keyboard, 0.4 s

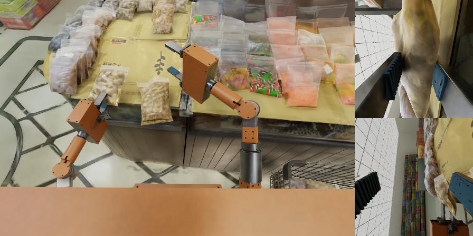R -21 362 455, -71 0 71, 1 100 1, 88. L -287 525 417, 23 2 97, -1 100 -2, 31. Base. Camera 575, 0 85 53, 100 0 0

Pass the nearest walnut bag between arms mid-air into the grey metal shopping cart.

L> r28 w10 l1 x31
